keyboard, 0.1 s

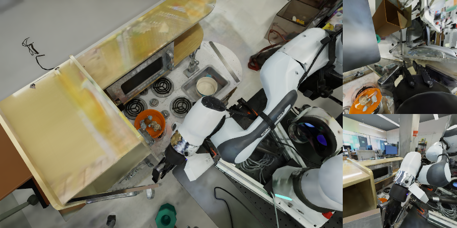R -45 697 1, -46 68 -56, -57 -72 -40, 30. Camera 973, 0 95 33, 100 0 0

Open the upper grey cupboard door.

> a1 s12 i1 q1
